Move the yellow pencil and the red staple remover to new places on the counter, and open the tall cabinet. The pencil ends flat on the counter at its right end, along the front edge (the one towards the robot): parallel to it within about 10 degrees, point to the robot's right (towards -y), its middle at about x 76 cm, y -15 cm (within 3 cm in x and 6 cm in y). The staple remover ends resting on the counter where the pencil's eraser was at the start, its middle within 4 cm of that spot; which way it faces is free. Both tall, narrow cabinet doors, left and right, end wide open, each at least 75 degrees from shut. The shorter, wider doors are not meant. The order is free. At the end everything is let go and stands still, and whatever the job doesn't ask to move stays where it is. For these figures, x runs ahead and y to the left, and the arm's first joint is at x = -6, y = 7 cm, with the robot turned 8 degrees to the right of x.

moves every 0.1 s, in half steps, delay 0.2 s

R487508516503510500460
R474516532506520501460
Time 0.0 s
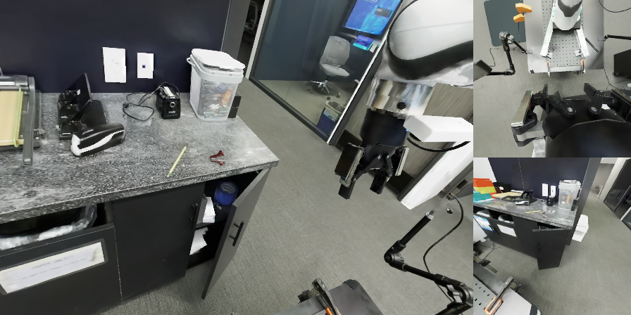C536 R579576334509596474408498461089e604482240

R449532563510540502460
R428544588514556504470
R412552610517568504479
R405556620517574504489
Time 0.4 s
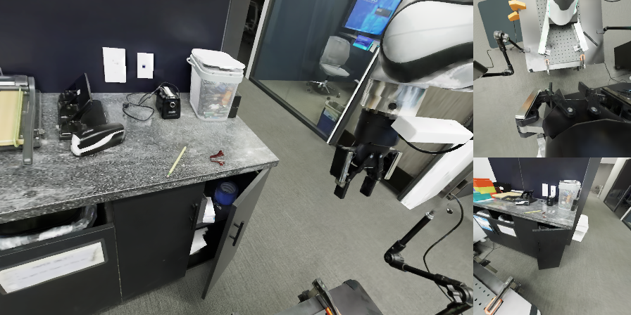C536 R573580341504598479402499478055e602483245

R402558626517578504500
R400556627517580504500
R398556628517580504500
R398556628517580504500
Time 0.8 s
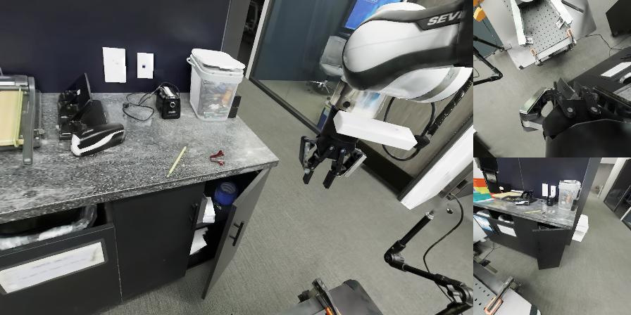C536 R561588356497599487401498510048e597484255

R397556630518580506500
R397556630518580506500
R397556630518580506500
R398556628518580506500
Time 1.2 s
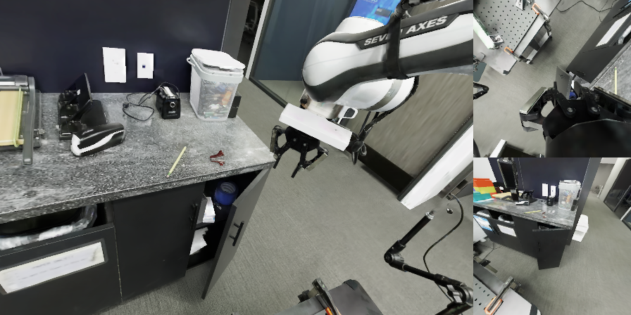C536 R546597375492600501415492551048e590490269

R401558631518580506500
R405558633518580503500
R409560638520580502500
R410560639521578501500
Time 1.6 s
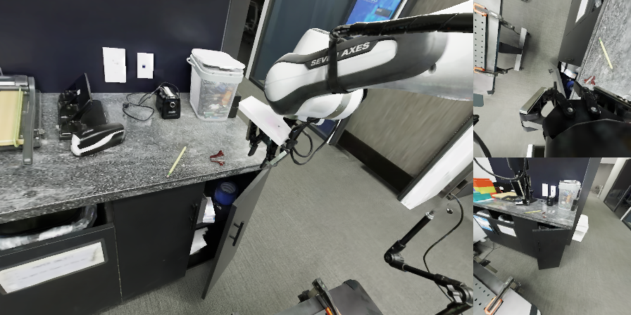C536 R533604389490599512437485577048e583496279

R409560641521578501500
R407560642521578501500
R412556638521574501500
R416554634523570499500
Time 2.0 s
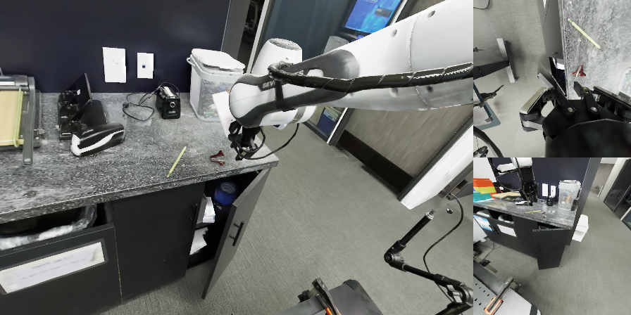C536 R520613405496597523472477593048e571509290

R433544613519558497500
R447536593513548497500
R467520566509530495500
R483506545506518495500
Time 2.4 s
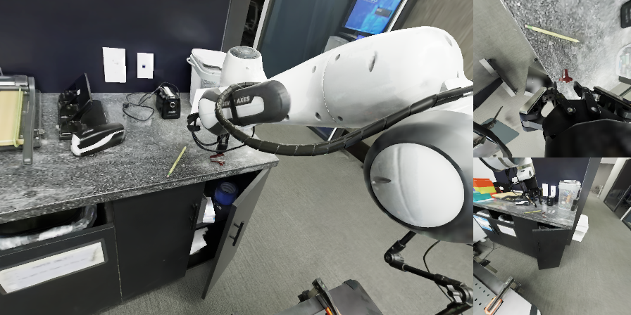C536 R509621420502595531501469595048e561525297

R495496528505510496500
R501492514502508496500
R504492507500506497500
R505494503499506496500
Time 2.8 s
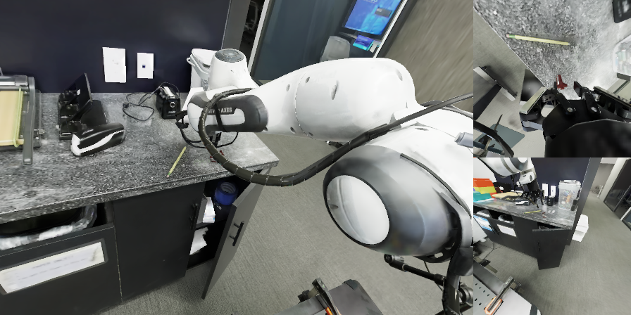C536 R506622425505594534507466594048e558534300

R503496503
hold
hold
hold
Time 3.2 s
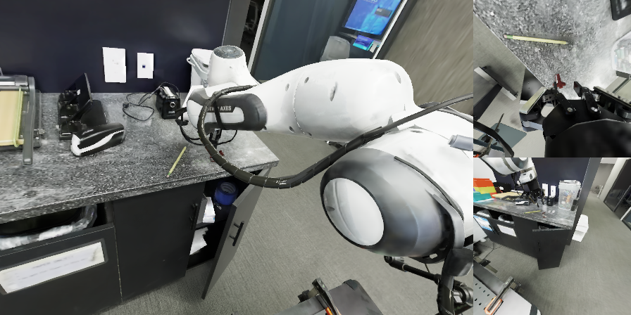C536 R506621426507594533508466594048e557535300

hold
hold
hold
hold
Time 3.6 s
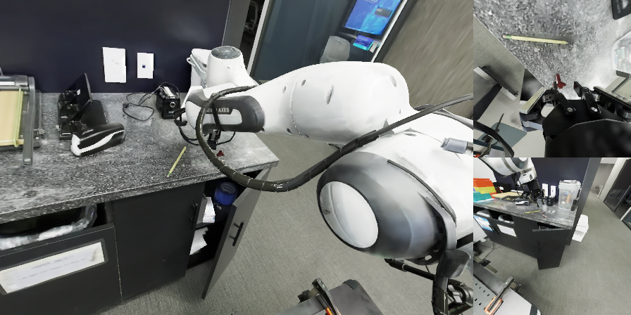C536 R507622426507594533508466594048e557536301

hold
R501514507498496501500
R500528516498492501500
R498550525496488501500
R497566534496484501500
R494574531497486503500
R493574526497490505500
R490566519497492505500
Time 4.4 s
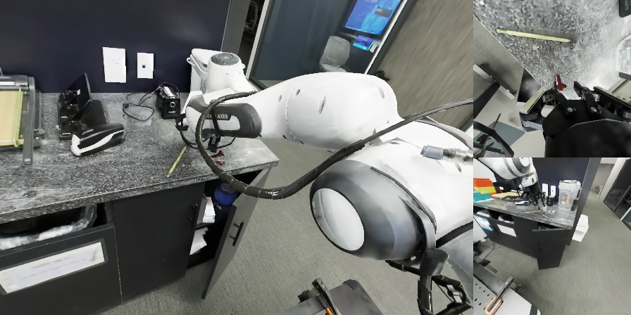C536 R508629428508594533504467594048e557542303

R487556516498492507500
R485542513499494508500
R486532511499494508500
R486520509499494508500
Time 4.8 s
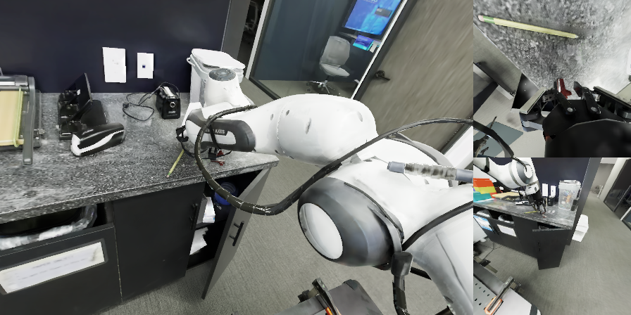C536 R508638430509594532503468595048e558549305

R486510509499494508500
R486506509499494508500
R488504507499494508500
R489504506499496508500
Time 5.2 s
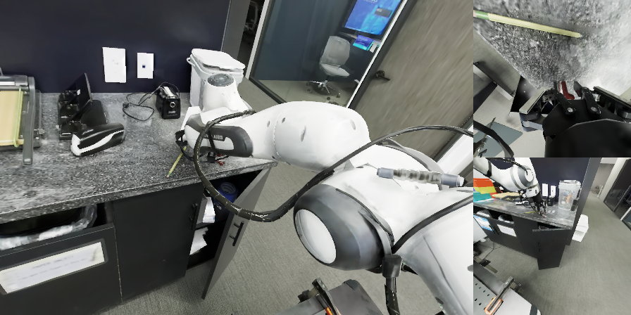C536 R508640430509594532503467594048e558552306

R491504505499496508500
R491504505499496508500
R492502506499496506500
R495502504
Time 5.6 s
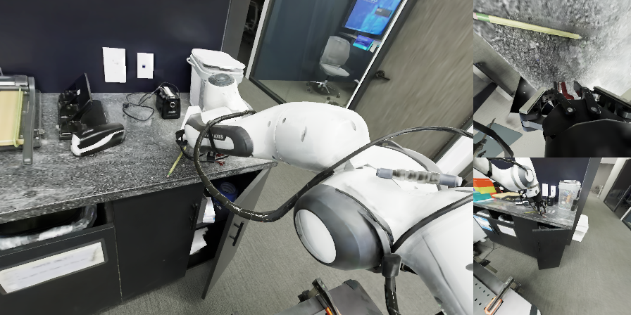C536 R507640431506595532503468595048e558553307

R496502501
R496502501
hold
hold
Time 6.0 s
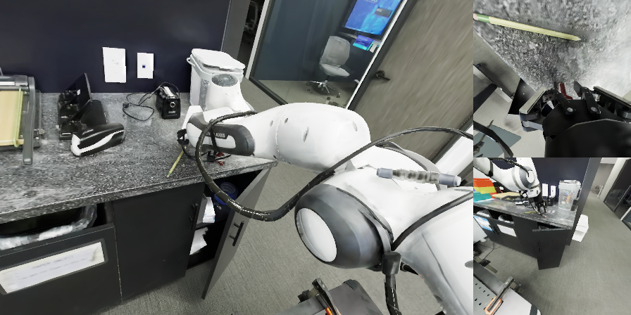C536 R507641431504595532502468595048e559553307

hold
hold
hold
R502504499500500500460
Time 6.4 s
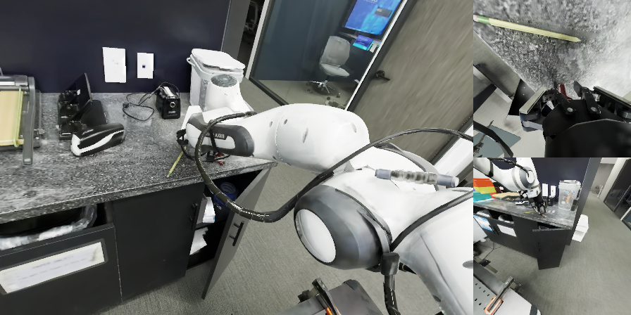C536 R506641431504595532502468595048e559553307

R502510499500500500460
R502508499500500500460
R502506499500500500465
R499482498500500500474
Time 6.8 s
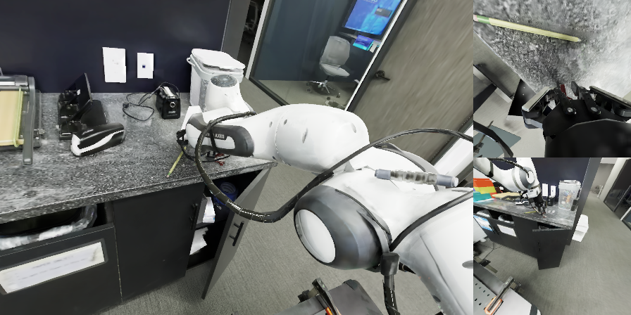C536 R506642431504595532502468595022e559554307

R496458501500498500483
R491450492499476496490
R488442482495454491490
R478446464493436488490
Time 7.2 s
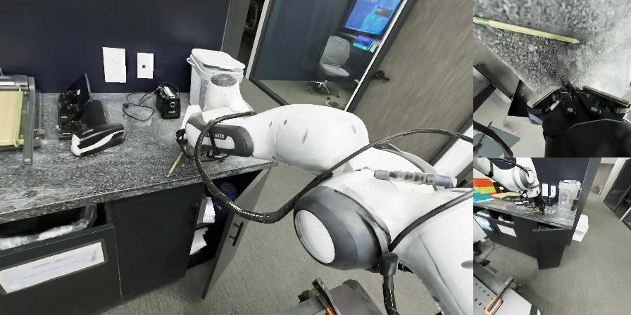C536 R505638432503594533496467594011e559552307

R475454448490428485490
R471468433489424483490
R469478425490424482490
R472486425492422481490
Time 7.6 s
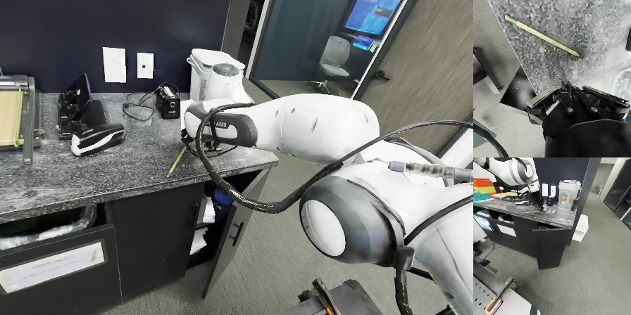C536 R498632428496595530462471588011e559548306

R476490427493422482490
R479490431493420482490
R485490435495420481490
R485490435495420481490
